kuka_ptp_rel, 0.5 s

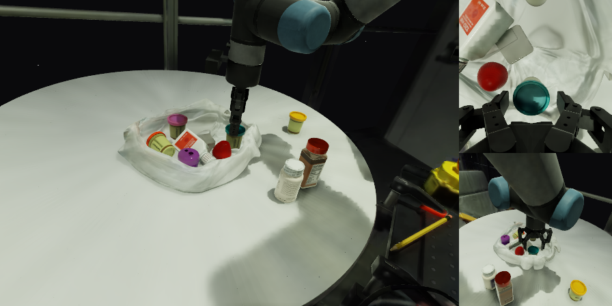R joints -197 -60 107 -138 -90 -47, 596 -44 70, 1 0 -100, 50 -87 0, 62. Camera 299 457 383, 42 -70 -57, -80 -58 12

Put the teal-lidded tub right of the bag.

PTP_REL {A1 0.07, A2 -0.50, A3 -0.22, A4 0.52, A5 0.00, A6 0.05}
GRIP(5.7)
